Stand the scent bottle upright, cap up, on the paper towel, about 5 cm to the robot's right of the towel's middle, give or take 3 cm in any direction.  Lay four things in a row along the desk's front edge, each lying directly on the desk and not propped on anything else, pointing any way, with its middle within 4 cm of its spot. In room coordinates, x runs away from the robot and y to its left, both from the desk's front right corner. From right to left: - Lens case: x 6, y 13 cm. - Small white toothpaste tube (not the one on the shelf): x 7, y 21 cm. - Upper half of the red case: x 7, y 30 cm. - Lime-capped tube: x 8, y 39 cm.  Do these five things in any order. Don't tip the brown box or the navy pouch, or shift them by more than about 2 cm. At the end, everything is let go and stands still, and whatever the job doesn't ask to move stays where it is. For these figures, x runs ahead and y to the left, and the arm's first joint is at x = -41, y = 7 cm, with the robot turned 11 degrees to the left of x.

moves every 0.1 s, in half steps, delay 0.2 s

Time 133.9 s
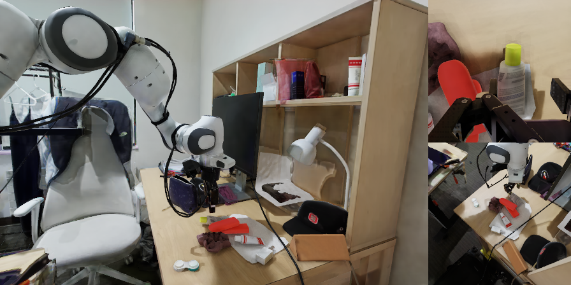C508 R499591439500600503475498597063e429466361

R498506502494502499500
R498506502
hold
hold
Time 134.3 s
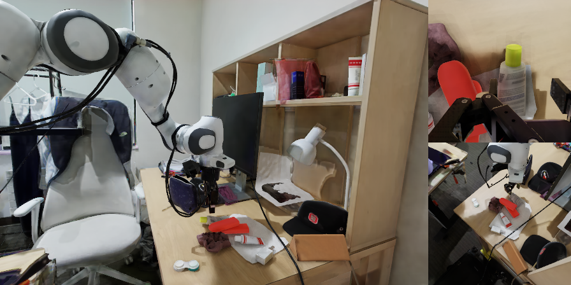C508 R499592439500600500476500597063e429467362

R503498497
R503498495
R503498495
R501498496
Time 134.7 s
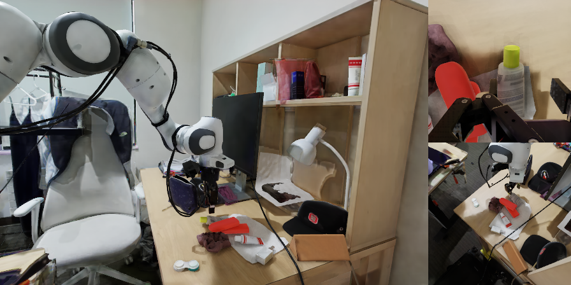C508 R499593440500600500476500597063e430468363

hold
hold
hold
hold
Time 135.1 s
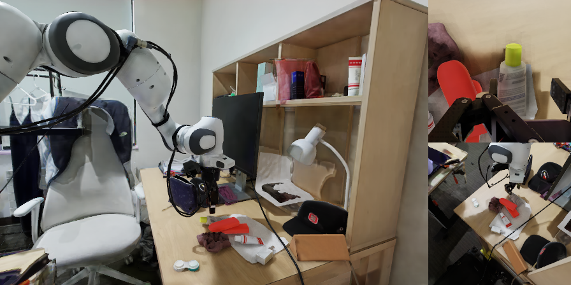C508 R499593439501600499476501597063e430468363

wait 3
R501514494500498500495
R504528489500498500495
R503548487
R501564487
R500568492
R497564495
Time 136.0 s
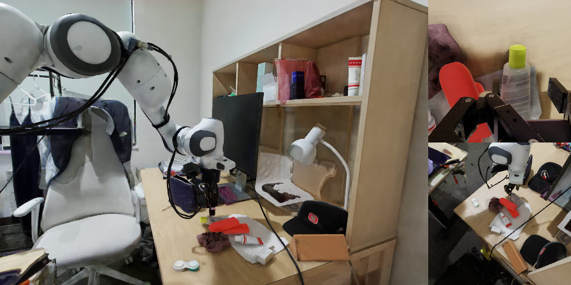C508 R499596437500600498477502597058e430469363

R499546496
R500528500
R502514502
R502506502
